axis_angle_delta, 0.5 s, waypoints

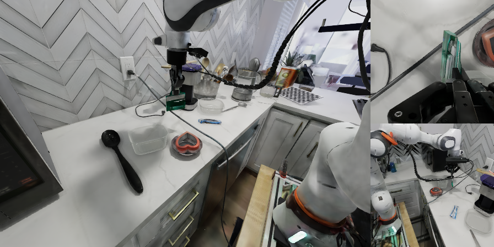R 568 -15 208, 2 -3 -100, -84 54 -3, 2. Camera 209 431 408, 47 -70 -53, -81 -59 6

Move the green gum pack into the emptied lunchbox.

position: -0.9 -16.2 1.0; rotation: -0.29 -0.52 -0.80 4.7; gripper: 0.0
